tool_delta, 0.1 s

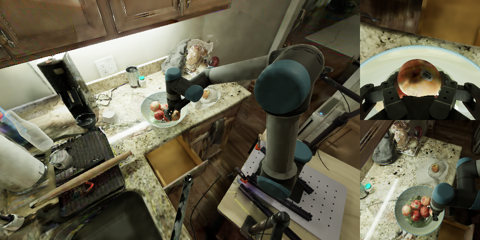R -33 738 644, 0 100 -1, -70 -1 -72, 62. Camera 832, 0 77 64, 100 0 0

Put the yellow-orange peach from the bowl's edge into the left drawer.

R499500450500499500499
